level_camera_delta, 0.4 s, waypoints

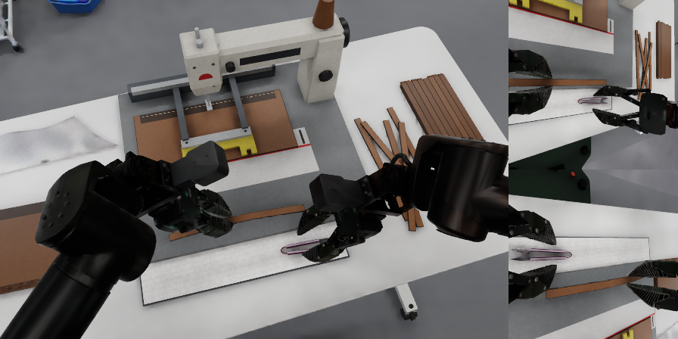R 95 794 265, -54 84 -9, -16 1 99, 36. L -49 737 290, 53 84 12, 23 0 -97, 14. Camera 834, 0 88 47, 100 0 0

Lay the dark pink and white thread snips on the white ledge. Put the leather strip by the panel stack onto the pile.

R405419538498491520502 L499500501500500500494
